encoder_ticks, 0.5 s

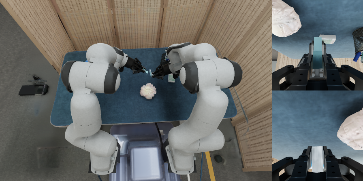R joints -2 19 3 -130 70 129 -4, 520 -101 112, 7 74 -67, -100 10 0, 18. L joints -21 20 11 -122 -73 118 -90, 527 -15 171, -6 -81 -58, 100 -8 0, 16. Camera -148 20 1126, 46 1 -89, 0 -100 -2
2029,2265,2082,567,2841,3519,1998,18,1806,2272,2176,661,1221,3388,1021,16

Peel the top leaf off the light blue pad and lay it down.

2029,2265,2082,567,2841,3519,1998,0,1813,2281,2166,671,1203,3363,1036,16
